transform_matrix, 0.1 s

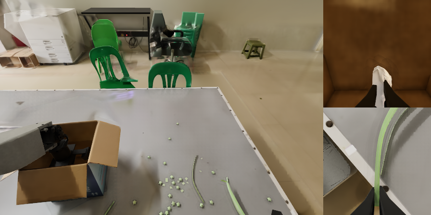R 283 -307 49, 26 33 -91, 79 -61 1, 6. L 521 435 70, 0 0 -100, -99 -13 1, 8. Base. Camera 157 57 693, 78 0 -63, 0 -100 1
right matrix: 0.555 0.789 0.263 0.283 0.717 -0.614 0.330 -0.307 0.422 0.005 -0.907 0.049; gripper: 0.006
left matrix: 0.131 -0.991 -0.005 0.521 -0.991 -0.131 -0.001 0.435 0.000 0.005 -1.000 0.070; gripper: 0.008
base: 0.000 0.000 0.000

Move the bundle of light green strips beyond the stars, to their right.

right matrix: 0.555 0.789 0.264 0.283 0.717 -0.615 0.329 -0.307 0.422 0.007 -0.907 0.049; gripper: 0.002
left matrix: 0.130 -0.991 -0.006 0.521 -0.992 -0.130 -0.001 0.435 0.001 0.006 -1.000 0.070; gripper: 0.007
base: 0.000 0.000 0.001
